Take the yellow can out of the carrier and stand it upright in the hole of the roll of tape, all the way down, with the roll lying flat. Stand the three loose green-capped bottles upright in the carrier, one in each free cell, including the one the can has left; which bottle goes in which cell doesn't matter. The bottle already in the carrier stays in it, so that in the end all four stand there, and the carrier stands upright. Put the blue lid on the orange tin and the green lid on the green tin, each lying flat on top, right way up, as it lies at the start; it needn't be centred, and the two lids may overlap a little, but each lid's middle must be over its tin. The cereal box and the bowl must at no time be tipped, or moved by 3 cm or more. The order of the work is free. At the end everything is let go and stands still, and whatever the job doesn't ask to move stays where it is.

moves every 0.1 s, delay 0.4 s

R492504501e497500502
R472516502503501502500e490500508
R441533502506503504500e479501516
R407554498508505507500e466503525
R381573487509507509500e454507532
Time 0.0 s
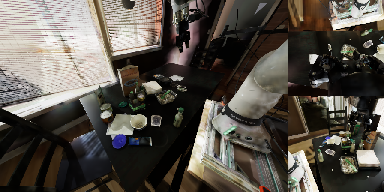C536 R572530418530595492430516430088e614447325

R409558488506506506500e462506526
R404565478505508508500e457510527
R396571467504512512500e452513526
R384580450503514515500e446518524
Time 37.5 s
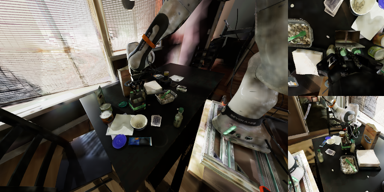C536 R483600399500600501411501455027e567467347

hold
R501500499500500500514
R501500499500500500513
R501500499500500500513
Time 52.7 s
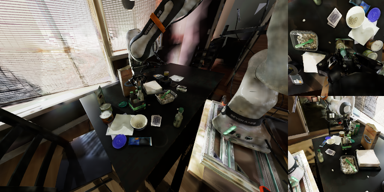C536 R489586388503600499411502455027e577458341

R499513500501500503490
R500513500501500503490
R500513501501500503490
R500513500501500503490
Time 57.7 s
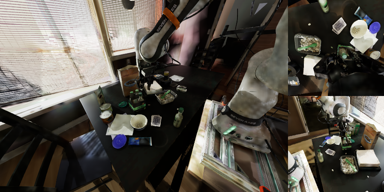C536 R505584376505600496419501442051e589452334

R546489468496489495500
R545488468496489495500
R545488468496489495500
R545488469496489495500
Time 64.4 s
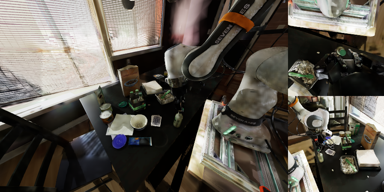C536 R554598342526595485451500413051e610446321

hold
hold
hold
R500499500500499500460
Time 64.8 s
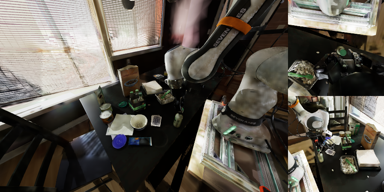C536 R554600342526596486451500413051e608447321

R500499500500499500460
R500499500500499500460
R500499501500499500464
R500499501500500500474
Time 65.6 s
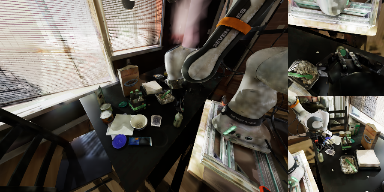C536 R554600342526596486451500413027e609447321

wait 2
R500484500
R500469500
R498455500
R496446499
R486447501500503501490
R478451503500506500490
R469461507500508499490
R463469509499510498490
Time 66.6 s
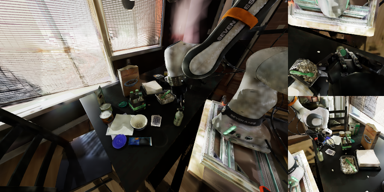C536 R553592342526596486452500413027e615447318

R458478512499511498490
R455484513498512497490
R453489513497512496490
R452491513496512496490
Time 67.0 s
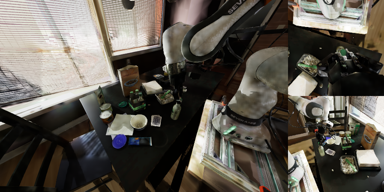C536 R544579346522597487447500415027e620447316

R450492513496512496490
R449492512496512496490
R448491511496512496490
R448491510495512496490
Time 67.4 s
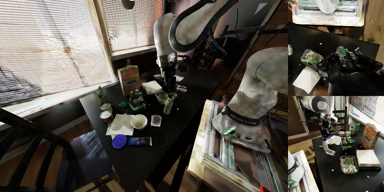C536 R534575351520597486441501419027e614447319

R448491510495512496490
R448491511495512497490
R447492511496512497490
R447492510496512497490
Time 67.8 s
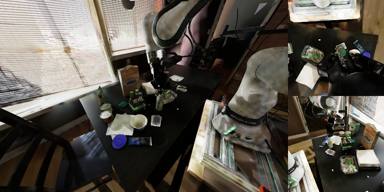C536 R521572357519597485434501425027e603447324

R447492509495512497490
R447492509495512497490
R446492509495512497490
R446492510495512497490
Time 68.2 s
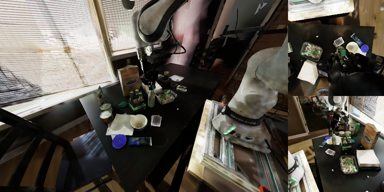C536 R506568364517597483426501432027e592450330

R446493509495511497490
R448496511496511497490
R451499511496510497490
R460501507495509497490
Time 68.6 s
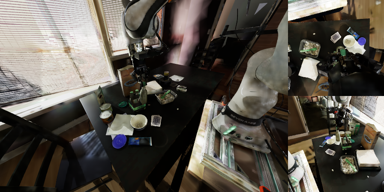C536 R494566369515597481421500439027e584453335

R471508506495508497490
R480512505495508497490
R486513504495507498490
R489512501496506498490
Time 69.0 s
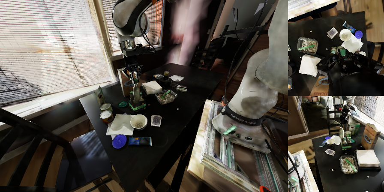C536 R483564375514597480416501445027e576458340

R490510499496505498490
R489507495496505499490
R490507494497505499490
R491508494497504499490
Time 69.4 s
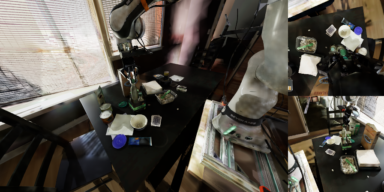C536 R480568381514597478414501449027e571462343

R492509495497504499490
R493511496497504499490
R492509495497504500490
R491507494497504500490
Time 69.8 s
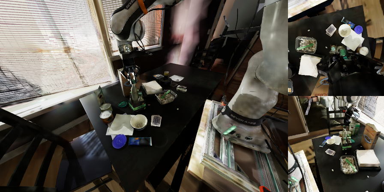C536 R480569381514596477413501450027e570463344

R490505493498504500490
R489504492498503500490
R489504492498503501490
R489504492498503501490
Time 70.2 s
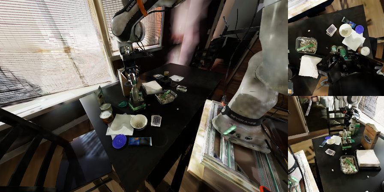C536 R481570382515596477413501451027e570463344

R490504493498503500490
R492503494
R494502495
R497500497
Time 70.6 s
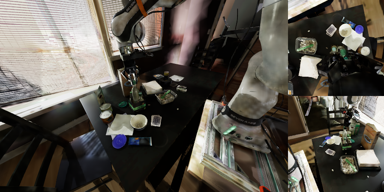C536 R480571382514596476412501452027e570464345

hold
R502498500
R503498500
R504499500
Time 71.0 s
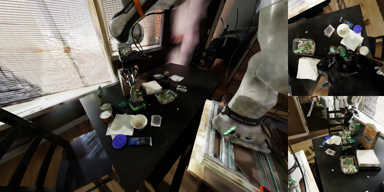C536 R478572380513596474411500454027e568465345

R504499499
R504499499
R503499499
R503499499
R502499499
R502499499
R501499499
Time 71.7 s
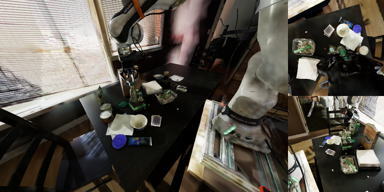C536 R478572381513596474411500455027e568465345

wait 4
R501499501
R502499502
R501501502
R501503502
R500505501
R500508501
R499511501
R499514502
R498514502
R498516502
R497517503
R496518503
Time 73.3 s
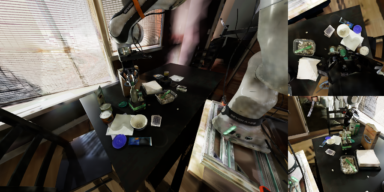C536 R479572380514595474411501454027e568465345

R495519503
R495519504
R495520504501499503490
R495520504501499503490
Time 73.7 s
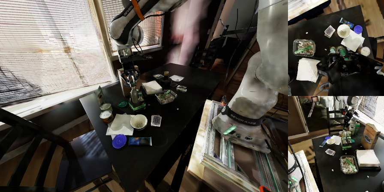C536 R479575380516595473411502454027e567466345

R495520503501499503490
R495519503
R494519503
R494519503
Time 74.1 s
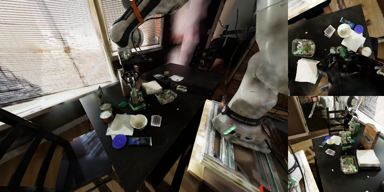C536 R479577380516595473411502454027e566466346

R494519503
R494520503
R494520503
R494519503
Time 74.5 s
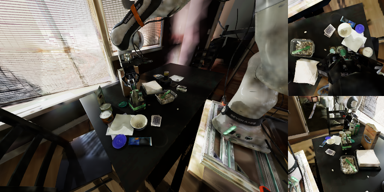C536 R479580380516595473411502454027e566467346

R494518502
R494518502
R494519502
R494519502
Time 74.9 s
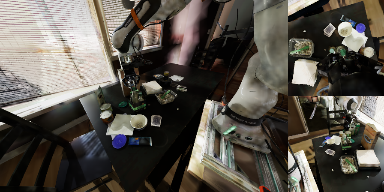C536 R479583380516595474411502454027e565468347

R495520502
R495520501
R495520501
R495519501
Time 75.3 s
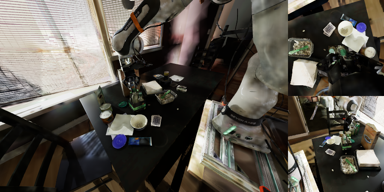C536 R479586380516595474411502454027e564469347

R495519501
R495519501
R495520501
R495520500
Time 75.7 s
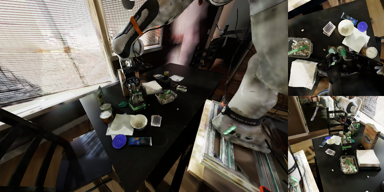C536 R479589381516595474411502454027e563470348

R495520500
R495520500
R495519500
R495519500
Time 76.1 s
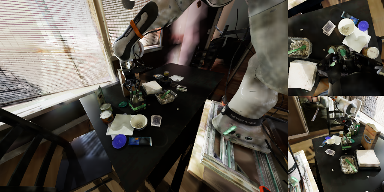C536 R479592381516595474411502454027e562471348

R496519500
R496519499
R496516499
R496513499
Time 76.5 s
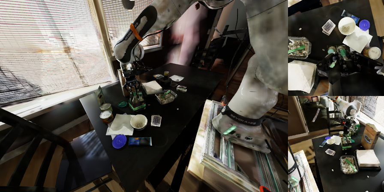C536 R479595381516595474411502454027e561472349

R496511500
R496509500
R496508500
R497505499
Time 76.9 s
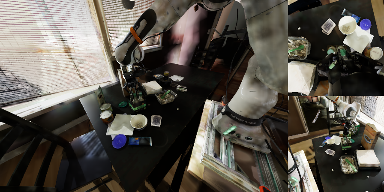C536 R480597381516595474411502454027e561473349

R498502499
R499502500
hold
hold
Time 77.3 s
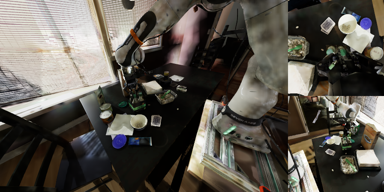C536 R479599381514596474411501454027e560473349

hold
hold
hold
hold
R499501500500500500514
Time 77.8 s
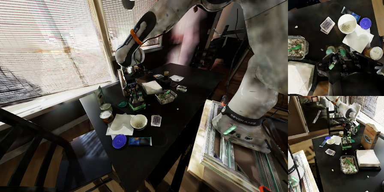C536 R479599381514596474411500454027e560473349

R500501500500500500513
R500501500500500500513
R501501500500500499505
R502499501
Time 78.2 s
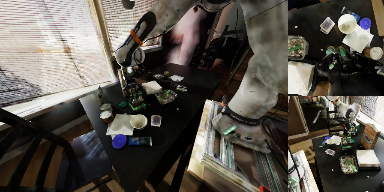C536 R479599381513596474411500454027e560473350

R501497501
R501497501
R501497501
R501497501
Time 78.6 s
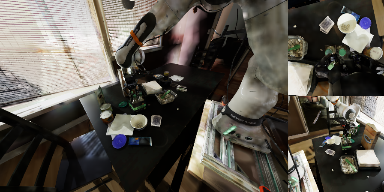C536 R478600380513596474411499454040e560473350

R501497501
R501497501
R500482501
R500468501
R489463505502506499500
R478464509504513499500
R468476512506519498540
R461489512506523497540
R456502513506525497540
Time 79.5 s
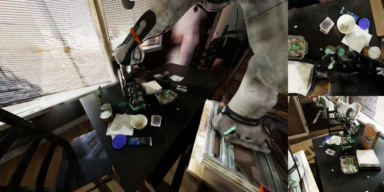C536 R476595381512596474411499454040e561473349

R452511513506526497536
R450518514506526497527
R449521515506526497517
R449525515507526497507
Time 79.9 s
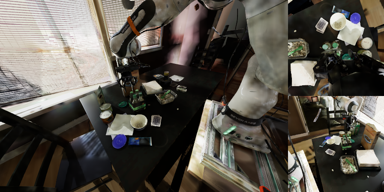C536 R465586386506597479403501477067e558475349

R450528514507527498500
R454534513507527498500
R457539512507527498500
R463546510507526499500
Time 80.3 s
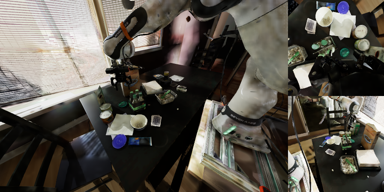C536 R454590390504598483400503499088e552483349

R468550509507526500500
R474552507508526500500
R480549505508524501500
R484539503507519501500
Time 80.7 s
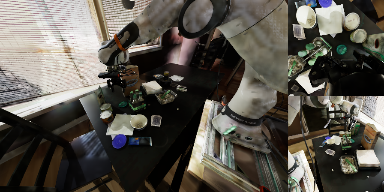C536 R444599393503599488403506526088e545494349

R487533502506516501500
R489526502505514502500
R491523503504513502500
R492521502504511502500
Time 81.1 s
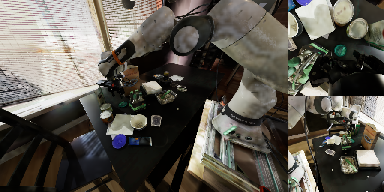C536 R440614394502600495413505549088e540505348

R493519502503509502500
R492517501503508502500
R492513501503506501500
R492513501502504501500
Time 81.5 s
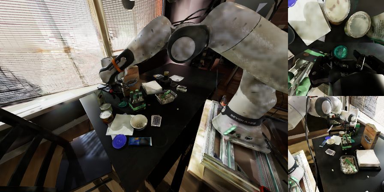C536 R440619394502600497418503558088e539509347

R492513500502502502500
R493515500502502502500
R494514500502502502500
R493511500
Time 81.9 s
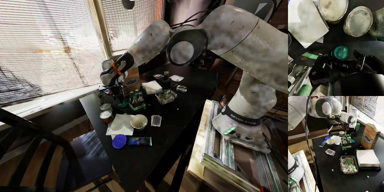C536 R440622394502600499421502562088e538510347

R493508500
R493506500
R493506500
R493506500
